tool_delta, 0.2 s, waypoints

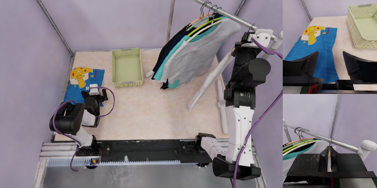R 380 415 468, 26 -37 89, 93 -15 -34, 6. L -322 877 494, -16 16 98, 99 9 14, 91. Camera 937, -3 88 47, 100 3 0

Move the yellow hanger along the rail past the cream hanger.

R498500500500500500512 L500500500500500500500
